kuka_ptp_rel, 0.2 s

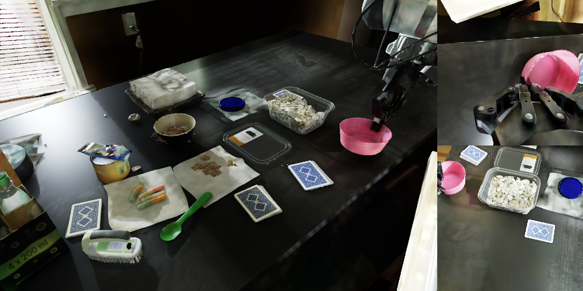R joints 8 11 -52 -156 48 146 -67, 234 256 57, -27 10 -96, -90 33 29, 5. Camera -510 199 490, 63 49 -60, 58 -81 -5

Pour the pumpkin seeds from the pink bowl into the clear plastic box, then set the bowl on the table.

PTP_REL {A1 -0.87, A2 0.95, A3 1.22, A4 0.28, A5 1.43, A6 0.17, A7 -0.96}
GRIP(0.0)
